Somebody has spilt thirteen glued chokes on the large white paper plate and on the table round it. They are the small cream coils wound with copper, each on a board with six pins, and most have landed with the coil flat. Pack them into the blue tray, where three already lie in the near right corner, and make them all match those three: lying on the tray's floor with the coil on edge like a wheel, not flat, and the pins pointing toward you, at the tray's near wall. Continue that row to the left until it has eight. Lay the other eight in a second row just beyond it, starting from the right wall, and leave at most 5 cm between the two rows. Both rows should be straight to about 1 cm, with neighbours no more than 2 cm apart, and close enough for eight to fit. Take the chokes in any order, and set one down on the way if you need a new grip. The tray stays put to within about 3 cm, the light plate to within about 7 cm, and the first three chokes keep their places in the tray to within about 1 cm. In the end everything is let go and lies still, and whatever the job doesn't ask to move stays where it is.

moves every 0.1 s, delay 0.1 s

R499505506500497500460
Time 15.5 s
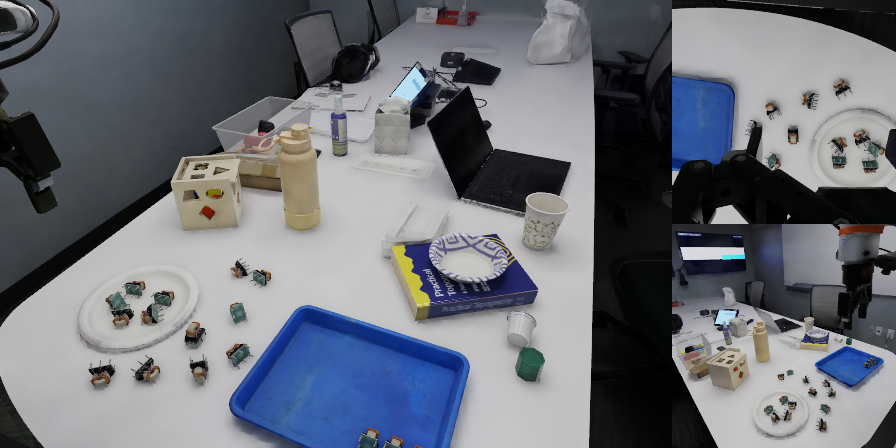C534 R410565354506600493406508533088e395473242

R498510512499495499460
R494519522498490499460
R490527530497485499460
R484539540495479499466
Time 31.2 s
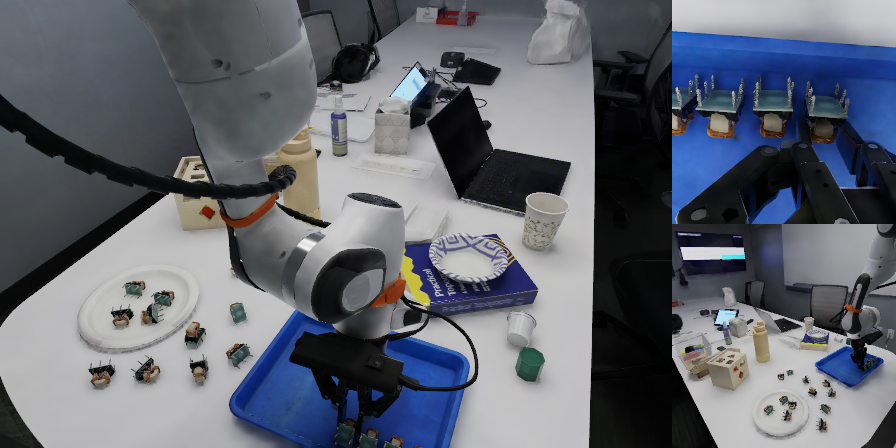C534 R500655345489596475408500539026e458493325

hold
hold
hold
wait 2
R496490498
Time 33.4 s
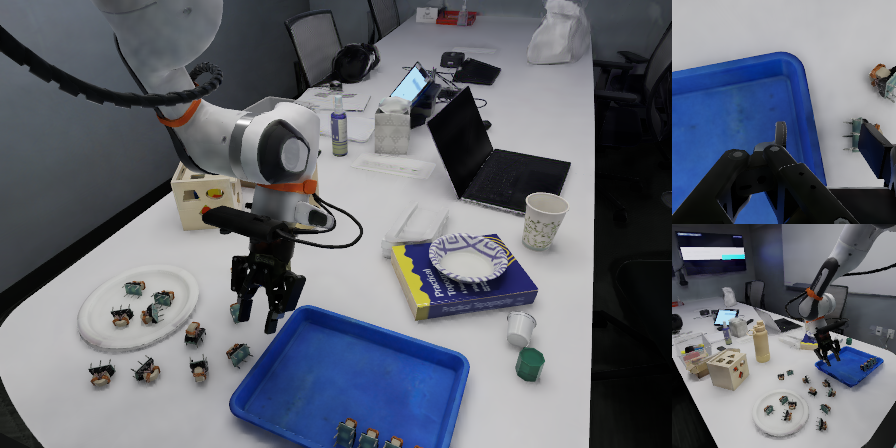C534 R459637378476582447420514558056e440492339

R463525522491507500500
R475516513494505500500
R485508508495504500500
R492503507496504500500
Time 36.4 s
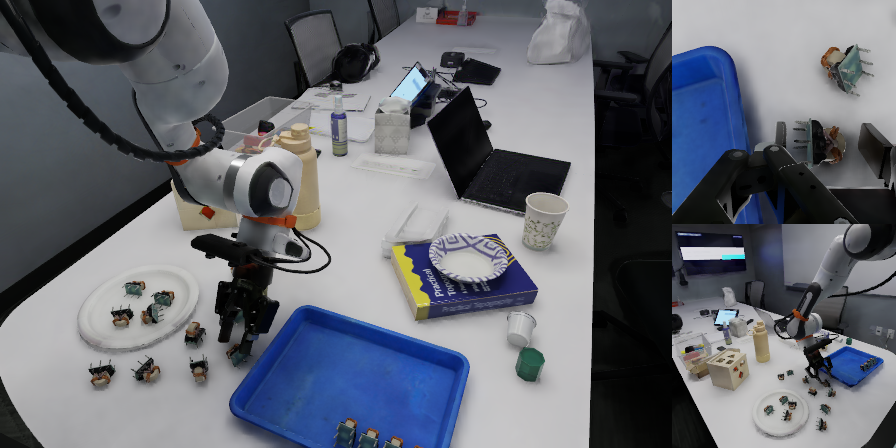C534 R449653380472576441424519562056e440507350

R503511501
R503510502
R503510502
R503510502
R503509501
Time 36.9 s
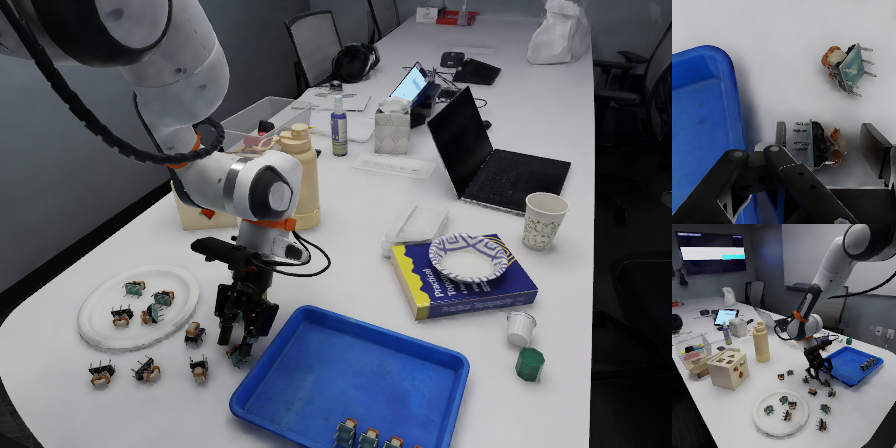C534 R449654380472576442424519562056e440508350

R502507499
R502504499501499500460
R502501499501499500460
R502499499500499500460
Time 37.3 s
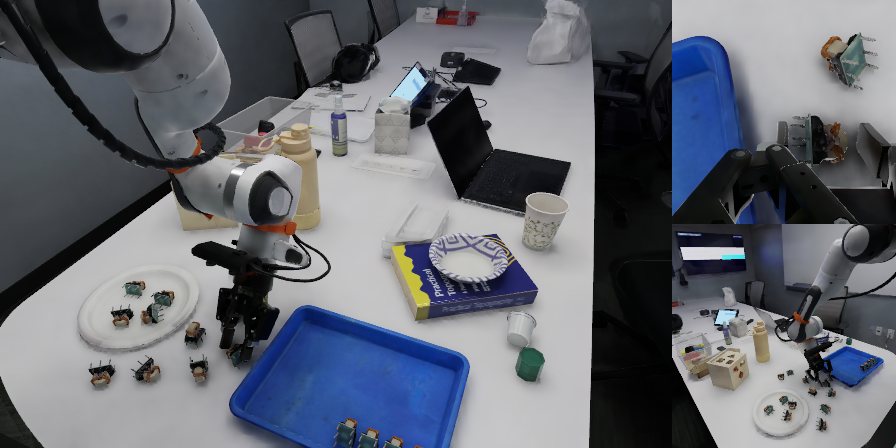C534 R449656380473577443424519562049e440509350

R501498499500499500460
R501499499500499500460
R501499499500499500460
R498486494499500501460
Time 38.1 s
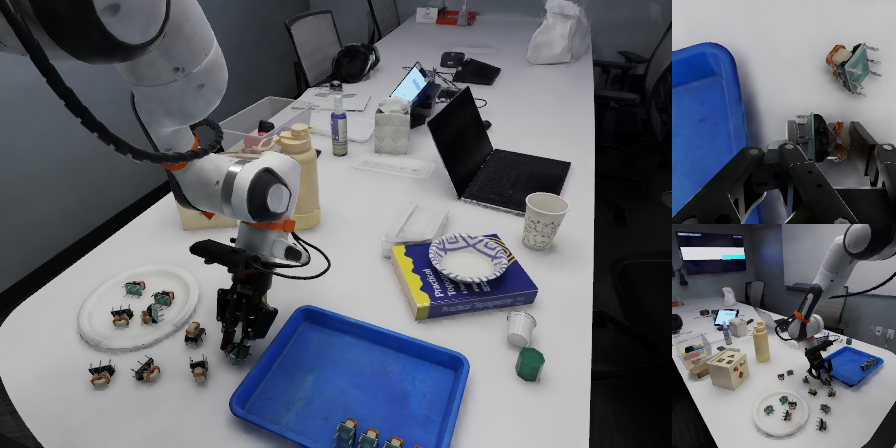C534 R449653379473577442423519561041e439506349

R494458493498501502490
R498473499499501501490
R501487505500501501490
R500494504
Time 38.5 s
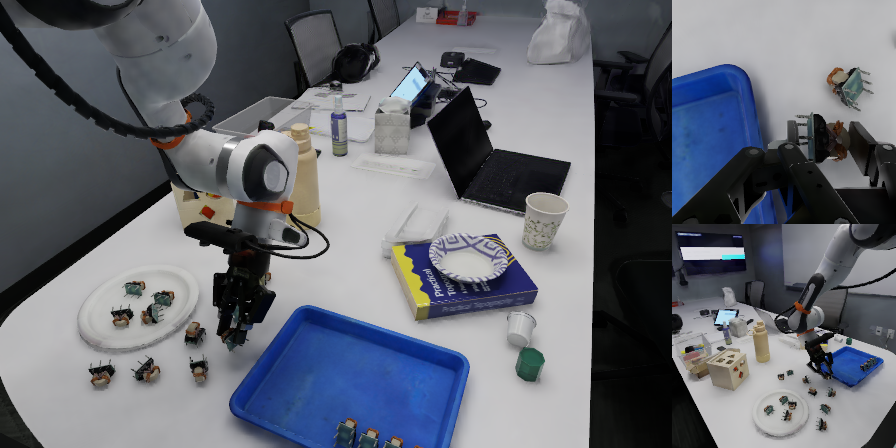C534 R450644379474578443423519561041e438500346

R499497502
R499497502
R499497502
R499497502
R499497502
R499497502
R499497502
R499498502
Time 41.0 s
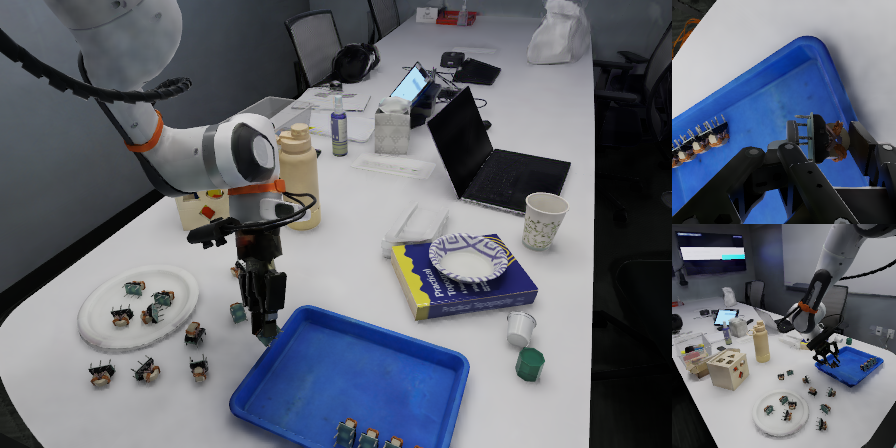C534 R471635372514577437454561564041e427493345

R562483472513510445490
R565492473517510448490
R567498475521510451490
R568506475525510456490
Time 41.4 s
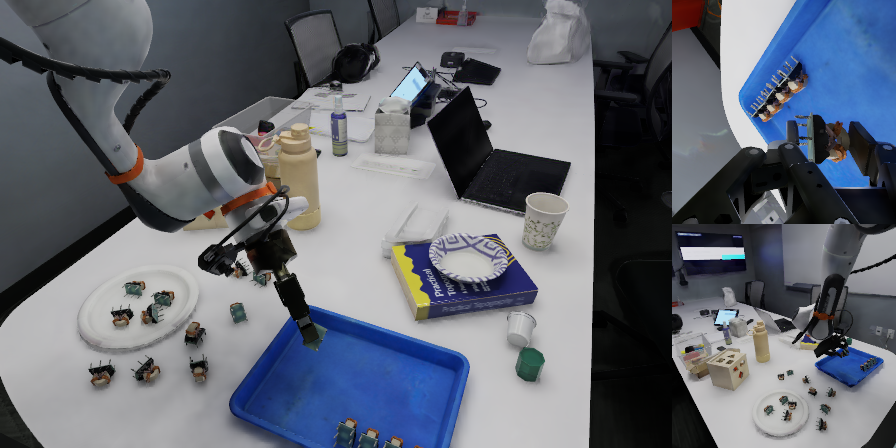C534 R489632365544568441493568573041e420491346

R569512475527509459490
R567517476529508465490
R565520477531507470490
R555521480529506478490
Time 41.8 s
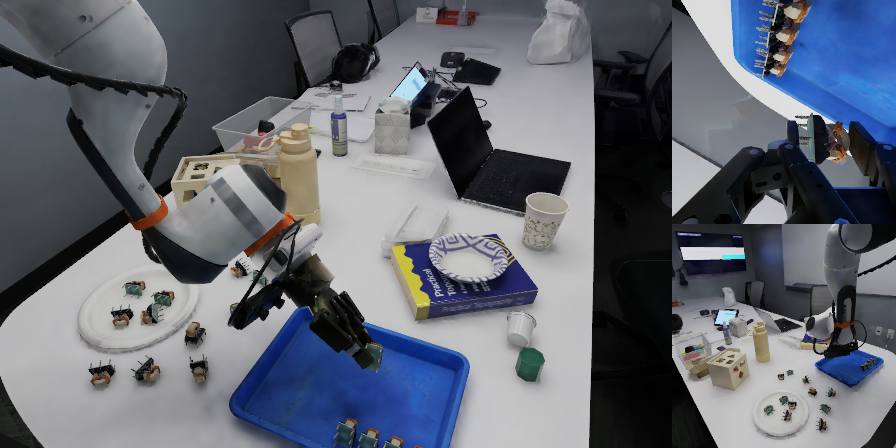C534 R511634357564559451527543586041e417498351

R547520483527506484490
R528514483521506491490
R515508484517507496490
R504504492511504499490
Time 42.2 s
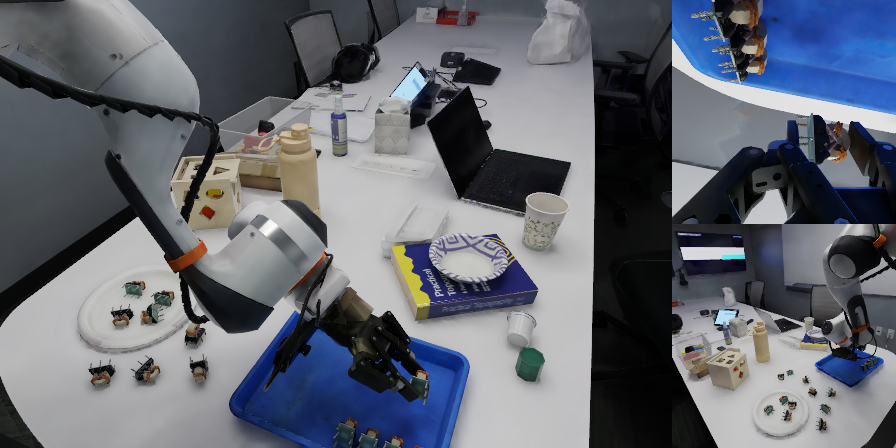C534 R526640349570558458541516590041e417508357

R498501497507501501490
R495500501505500501490
R494500501504499502490
R493501501504499502490
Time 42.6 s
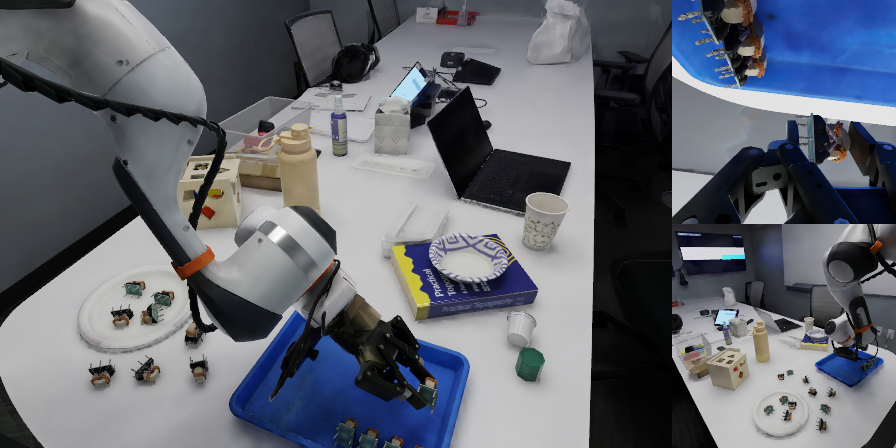C534 R528641347570559459544511589041e418510357

R493501501504499502490
R495505500503499501490
R498510499
R501518499
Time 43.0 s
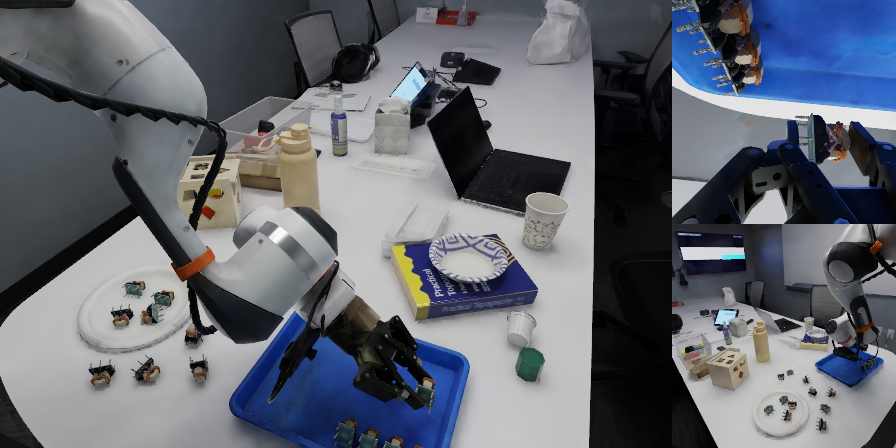C534 R527642348569561461543508590041e418511358

R504525500e497531512
R505530500e498536513
R507533501
R506529501
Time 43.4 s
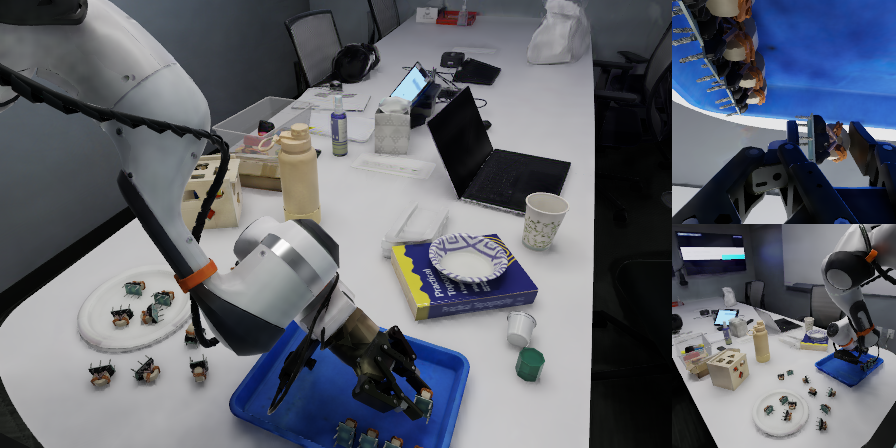C534 R527648346569562462543508590041e418516359

R504526501
R501519501
R500513501
R500509502
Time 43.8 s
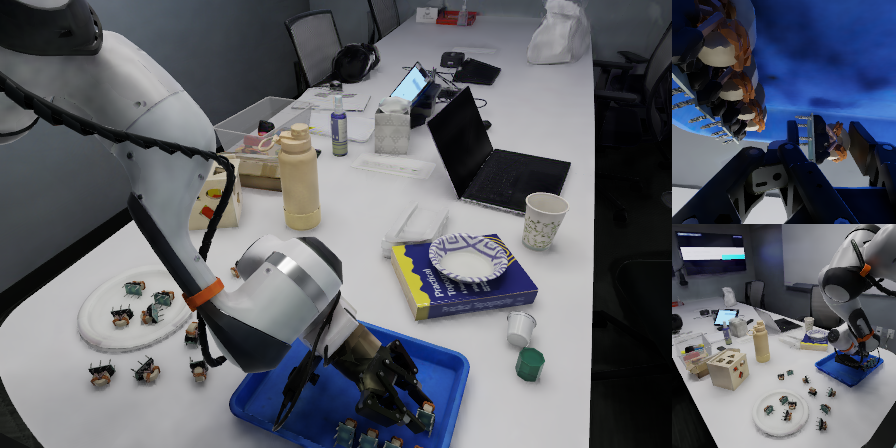C534 R528653345569561462542509590041e418522361

R499506503
R500505504
R500505504
R500505504
R500505504
R499505503
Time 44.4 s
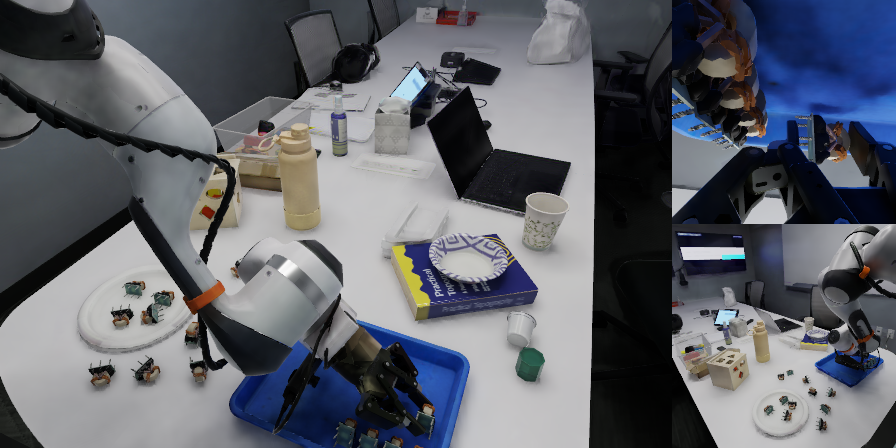C534 R528653345569561462543508590041e418523362

R499504502
R499503501
R500501500
hold
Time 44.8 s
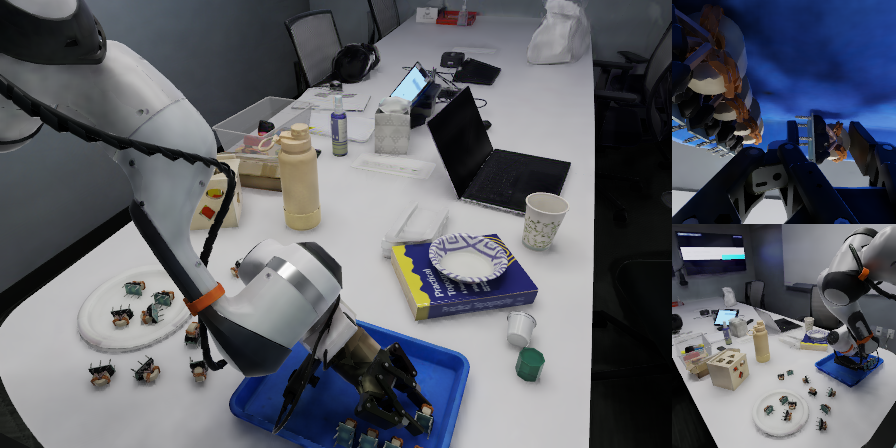C534 R527655346569561462543507590041e418524362

hold
hold
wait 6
R500498500499500501514
R500498500499500501513
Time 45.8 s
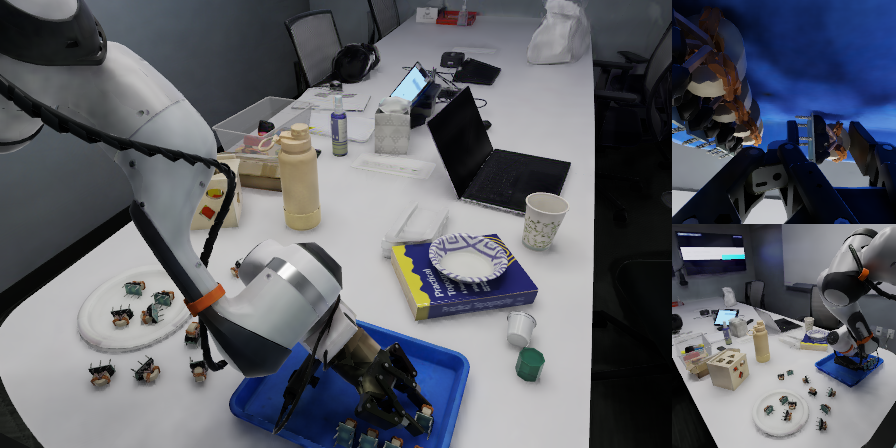C534 R528655346569561462543508590041e418525362

R500498500500500501513
R500498500500500500507
R500499499
hold
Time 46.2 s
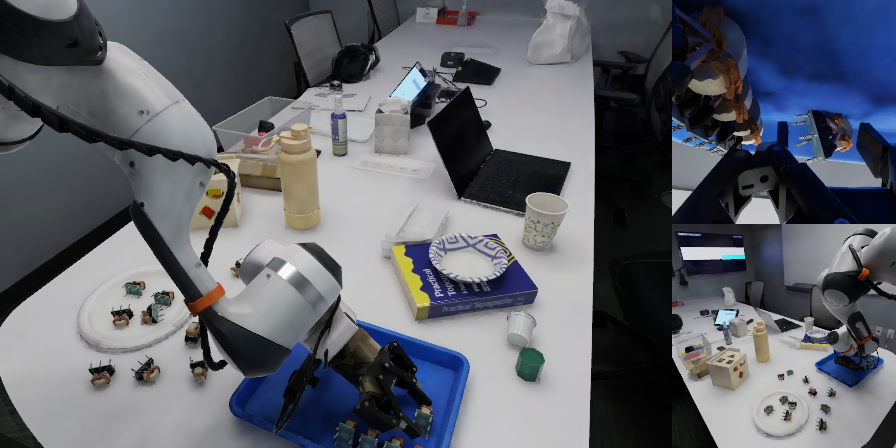C534 R528655346569561462542508590054e418524362

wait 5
R496489499499501501500
R491479498499502501500
R486467501498502502500
R481458504498501503500
R472455508495495506500
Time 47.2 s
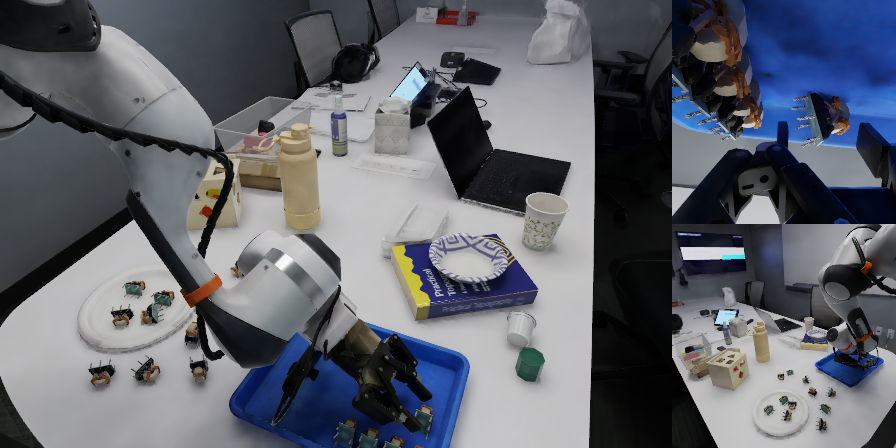C534 R527650347569561461543509590054e417519360

R464454511491490508500
R450461513485481512500
R440467515480474514500
R426472518474465517500
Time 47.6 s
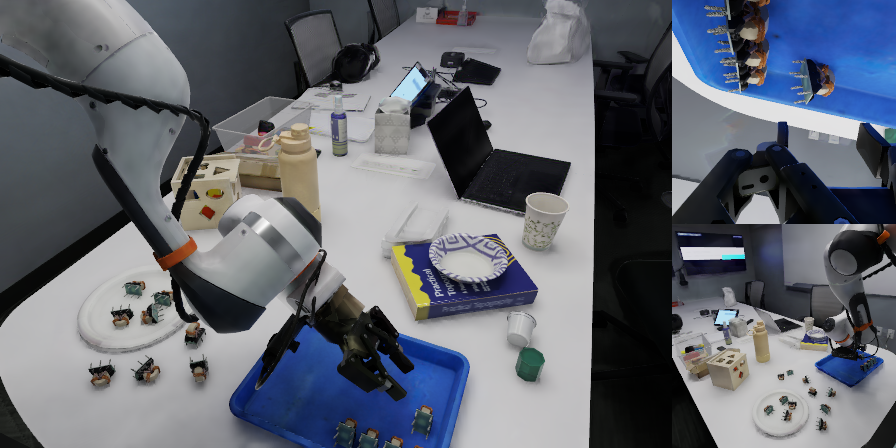C534 R517638353568565465526524594054e413502353

R417473520470458519500
R410477523466453519500
R407479525464450518500
R407483527463448516500
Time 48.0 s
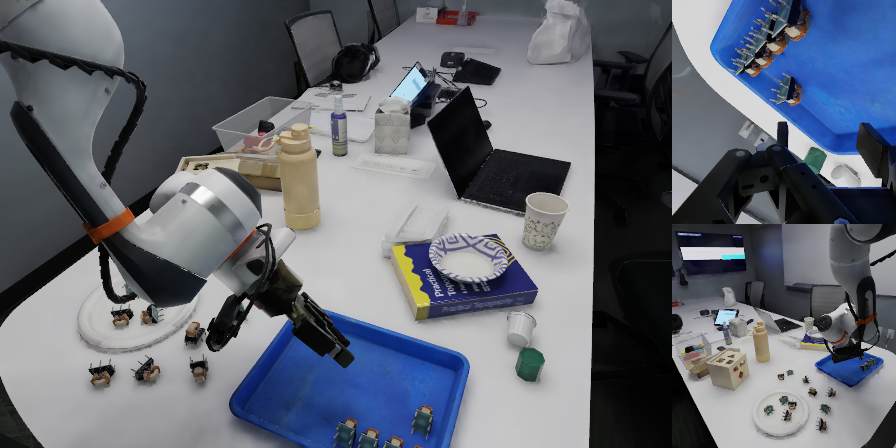C534 R493632362569568475476553581054e405489344

R408485528463446514500
R410490528462446511500
R412493527462446508500
R413498530462445505500
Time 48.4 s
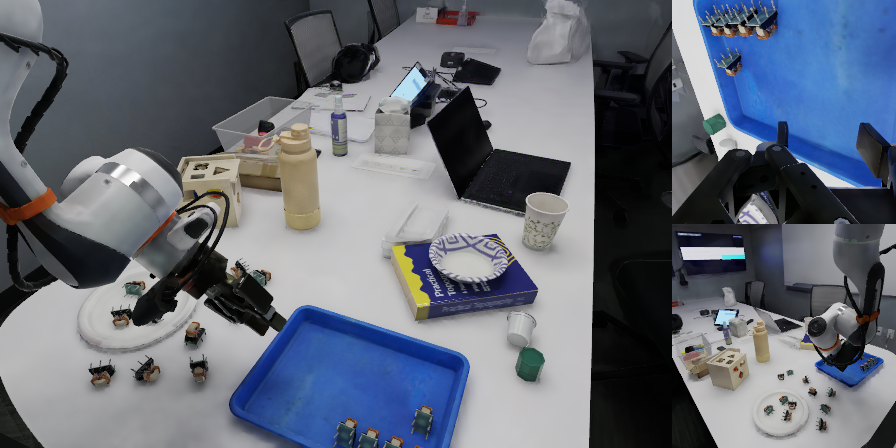C534 R468630372569571487437568538054e400480335

R414502532462445502500
R415510534461445499500
R415517537461446496500
R414521539462446493500
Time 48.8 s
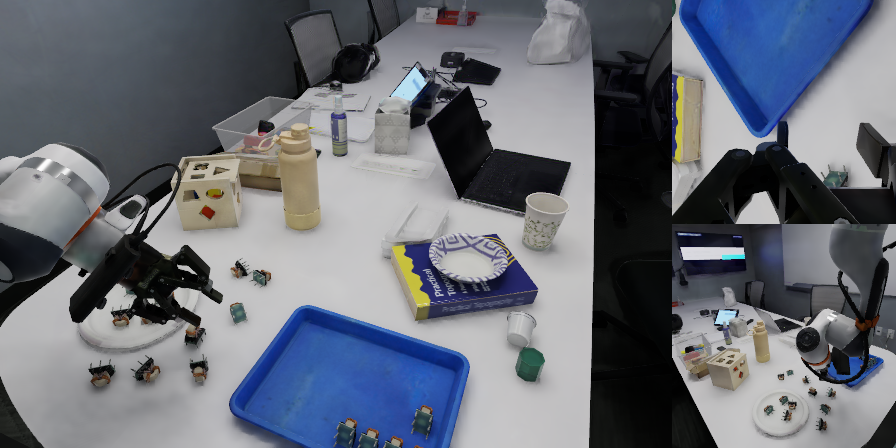C534 R441630383569572500431566470054e393479331

R413525540462446491500
R414530538463448489500e462535523
R415532536464451488500e462539524
R424532530469458488500
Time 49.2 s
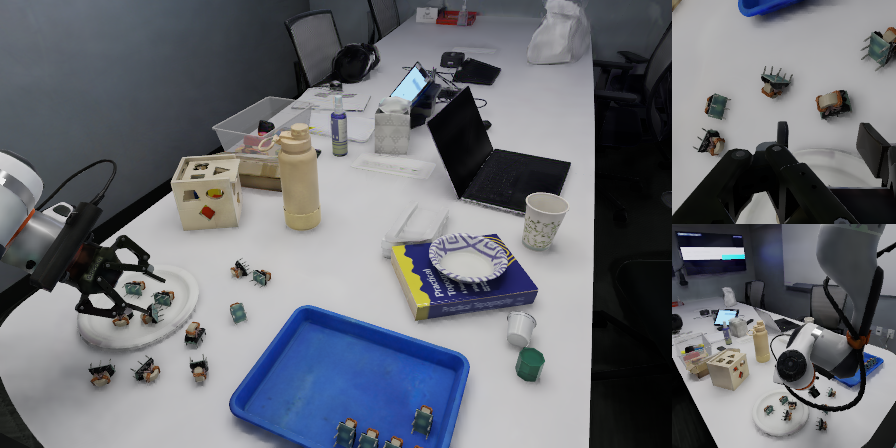C534 R414633395569571514469547417054e385483333

R433532525473463488500
R446527514480472491500
R455523505485478494500
R472519499491487496500
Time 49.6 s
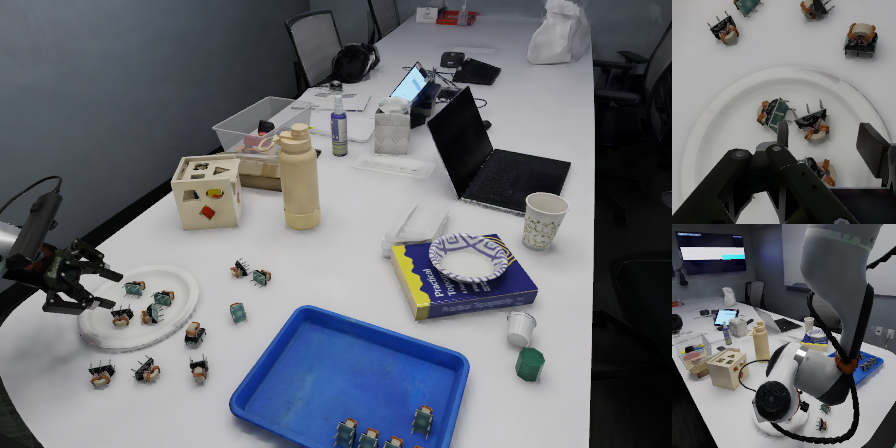C534 R393638403568570524508525403054e378489336

R485515497495494497500
R494513497497498498500
R497512497
R497513496
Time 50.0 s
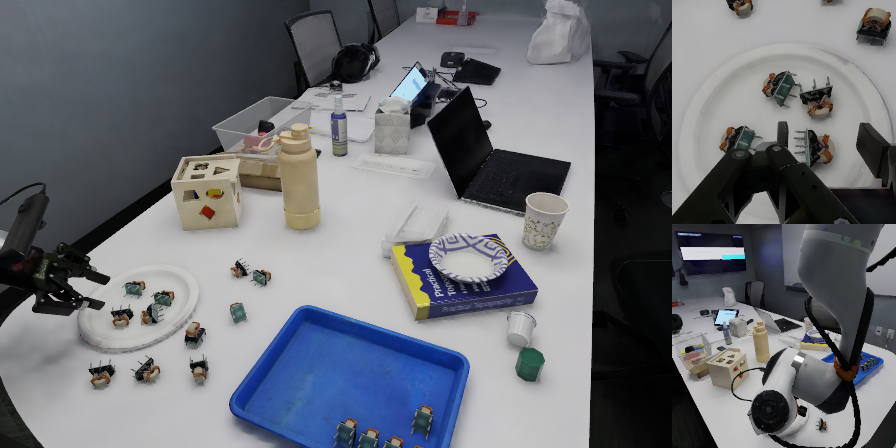C534 R389639403566570526517519403054e377490337

R498513495
R498512495
R497509496
R496505498
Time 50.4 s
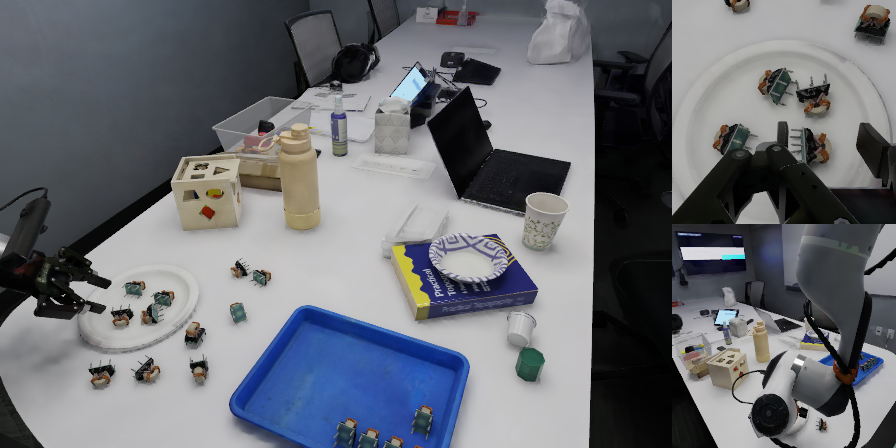C534 R389641402567570525517518403054e376492338

R497501500
hold
R501498500
R502498500
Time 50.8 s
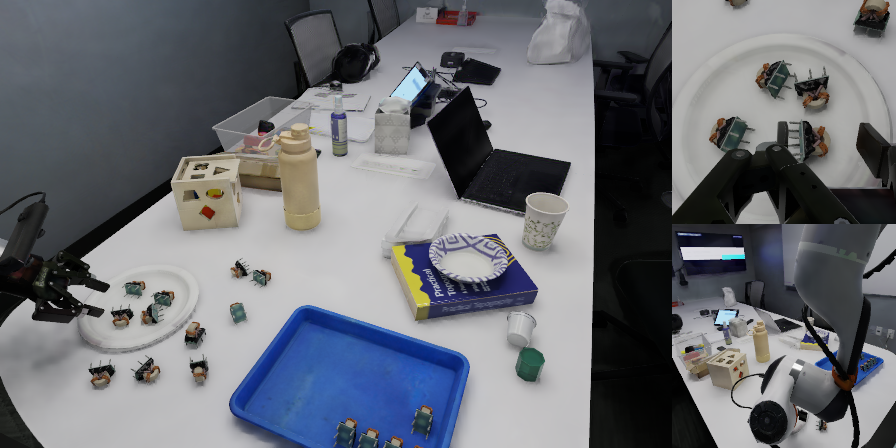C534 R388643402568570524517517403054e374493338

R502498499
R502498499
R502498499
R502498499
R502498499
R501498499
R501506504501498501500
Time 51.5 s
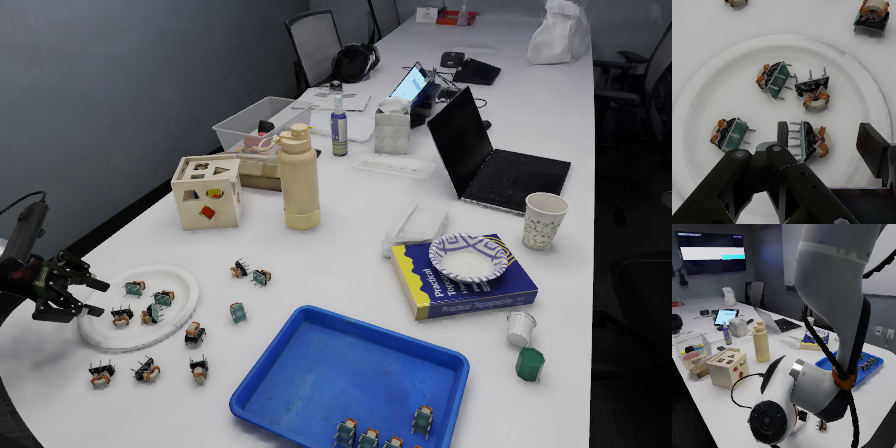C534 R388643402568569524517518403054e374493338

R500515508502497501500
R501524511502497501500
R502533513501497502500
R501539514501497502500
R501540515501497502500
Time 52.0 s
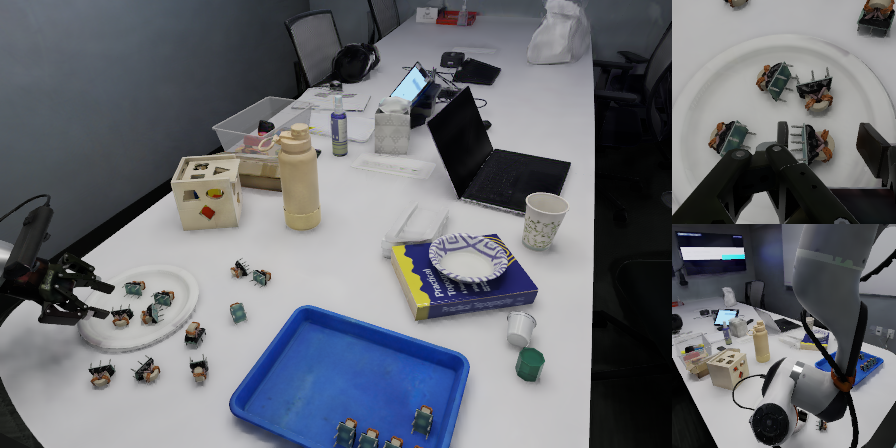C534 R389646403568569525517519403054e374495340

R503533510500497501500
R504525505499498500500
R502518504
R499513506
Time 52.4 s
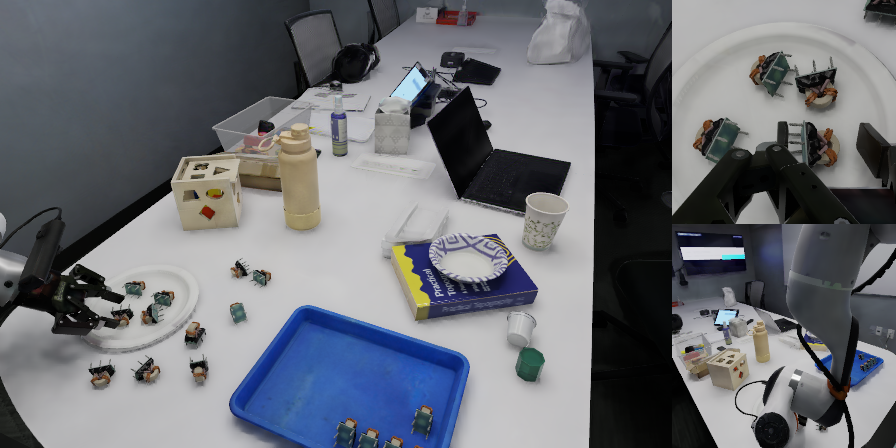C534 R392653404569568525517518403054e372501343

R498510507
R497509507
R498509506
R498510506
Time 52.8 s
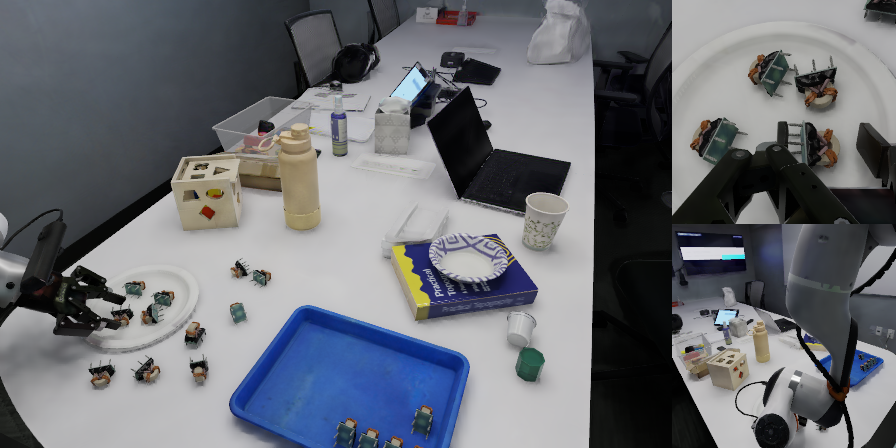C534 R392653404569568525517519403054e372502343

R498510505
R499508504
R499505502500499501460
R499502501500500501460
